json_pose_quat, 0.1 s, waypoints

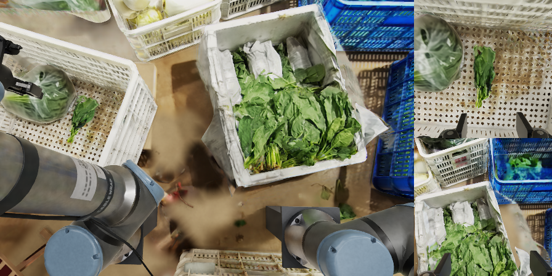R 378 -337 771, 47 -1 -88, -1 -100 1, 88. L 399 556 364, 0 -1 -100, -20 -98 1, 57. Camera 155 9 1092, 16 1 -99, 2 -100 -1
{"right": {"position": [0.378, -0.337, 0.771], "rotation": [0.004, 0.970, -0.005, 0.244], "gripper": 0.088}, "left": {"position": [0.399, 0.556, 0.364], "rotation": [0.004, 0.995, -0.098, 0.002], "gripper": 0.057}}

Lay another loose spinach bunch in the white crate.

{"left": {"position": [0.390, 0.511, 0.439], "rotation": [0.003, 0.995, -0.099, 0.002]}}
